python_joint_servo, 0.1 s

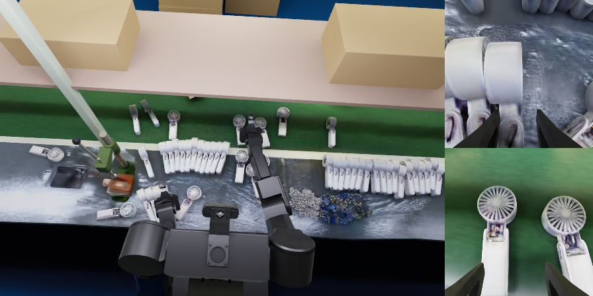R joints -37 3 23 -63 -14 -12 50, 637 -121 92, 71 7 -70, 11 -99 0, 57. L joints -20 -1 -2 123 -4 20 -70, 268 240 56, 52 16 -84, 30 -95 0, 35. Camera -92 -1 1268, 47 1 -88, 5 -100 2
right.servo_j([-0.637, 0.055, 0.400, -1.095, -0.253, -0.210, 0.880])
right.gripper.move(0.057)
left.servo_j([-0.356, -0.024, -0.033, 2.145, -0.065, 0.343, -1.227])
left.gripper.move(0.035)

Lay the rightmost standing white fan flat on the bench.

right.gripper.move(0.058)
left.servo_j([-0.369, -0.024, -0.041, 2.121, -0.057, 0.363, -1.203])
left.gripper.move(0.036)
